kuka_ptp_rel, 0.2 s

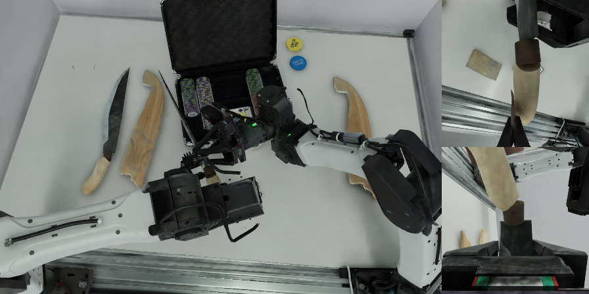R joints 42 124 73 36 -71 86, 259 48 172, -40 91 -8, 12 14 98, 41. L joints -75 109 104 -73 -11 -96, 139 19 188, 25 -13 -96, 34 -91 22, 4. Camera -5 7 851, 38 0 -92, 1 -100 0

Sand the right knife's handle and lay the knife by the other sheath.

R: GRIP(27.0)
L: PTP_REL {A1 -0.02, A2 -0.20, A3 -0.25, A4 0.51, A5 0.89, A6 -0.02}
L: GRIP(0.0)
